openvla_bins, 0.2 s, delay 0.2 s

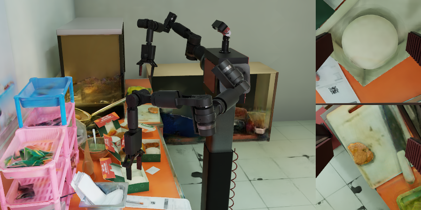R -84 -199 2200, -10 98 16, -88 -16 45, 84. L -108 319 1450, 0 94 33, 42 -30 85, 85. Camera 859, 0 -94 -34

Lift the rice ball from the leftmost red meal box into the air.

128 128 128 128 128 128 255 127 129 128 128 128 128 255
